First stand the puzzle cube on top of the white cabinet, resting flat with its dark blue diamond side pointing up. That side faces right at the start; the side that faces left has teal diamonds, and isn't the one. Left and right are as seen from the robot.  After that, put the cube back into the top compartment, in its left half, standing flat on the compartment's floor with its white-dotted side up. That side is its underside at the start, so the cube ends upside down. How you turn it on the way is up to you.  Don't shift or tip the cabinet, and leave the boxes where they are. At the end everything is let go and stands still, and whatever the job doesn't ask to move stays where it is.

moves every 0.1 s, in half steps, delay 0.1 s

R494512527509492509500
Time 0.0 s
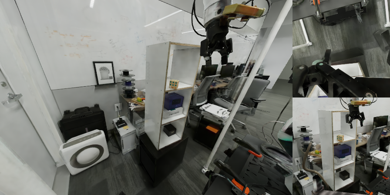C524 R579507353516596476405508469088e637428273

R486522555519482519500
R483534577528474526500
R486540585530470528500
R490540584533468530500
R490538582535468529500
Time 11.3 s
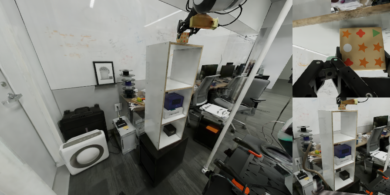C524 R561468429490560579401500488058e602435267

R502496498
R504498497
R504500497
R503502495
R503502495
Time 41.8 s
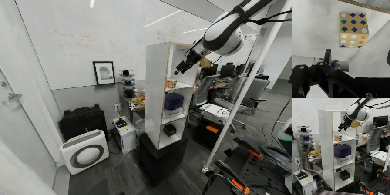C524 R558525415461580546425501434087e637430297

hold
hold
hold
hold
hold
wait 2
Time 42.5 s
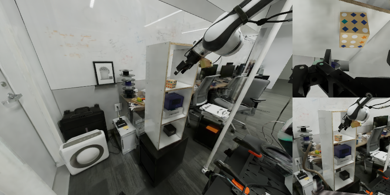C524 R558526416461580546425502434087e637430297

hold
hold
hold
hold
hold
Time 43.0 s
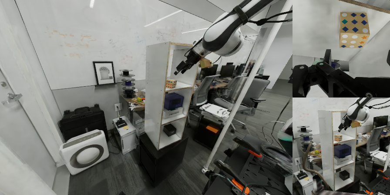C524 R558526416461580546425502434087e637430297

done
